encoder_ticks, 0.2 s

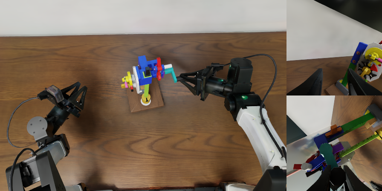R joints 1 86 60 -10 -54 81, 388 -107 249, 46 82 -35, -47 -11 -87, 16. L joints 22 91 24 78 58 -27, 366 247 240, 81 -58 11, -58 -76 29, 32. Camera 50 42 932, 38 -1 -93, -3 -100 0
2061,3031,2732,1939,1431,2966,16,2295,3080,2322,2939,2703,1736,32

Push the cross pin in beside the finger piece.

2061,3031,2732,1939,1431,2966,0,2303,3090,2343,2945,2747,1783,33
